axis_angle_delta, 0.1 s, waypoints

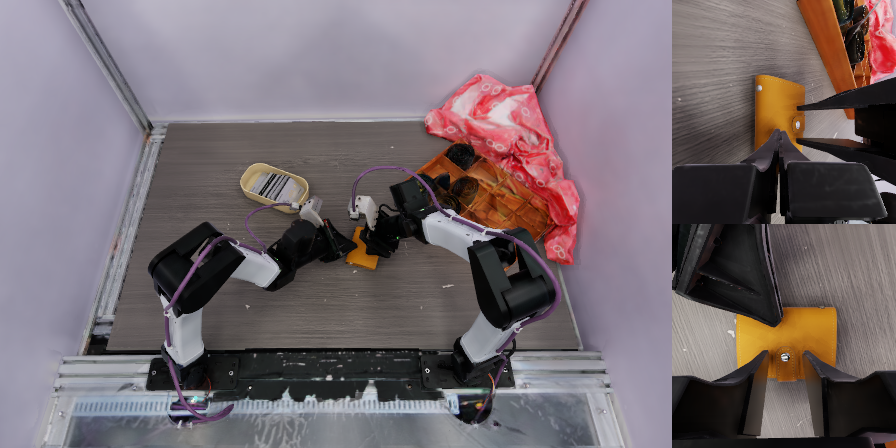R 302 -103 41, 17 67 -72, 96 -27 -2, 38. L 305 -55 37, 60 -69 -41, -18 -61 77, 0. Camera -158 -29 966, 49 1 -87, -1 -100 -2

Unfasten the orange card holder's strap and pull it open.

right position: 0.2 -0.3 -0.3; rotation: 0.37 -0.55 -0.75 0.8; gripper: 0.7
left position: -0.1 0.1 -0.3; rotation: 0.83 0.55 0.01 1.4
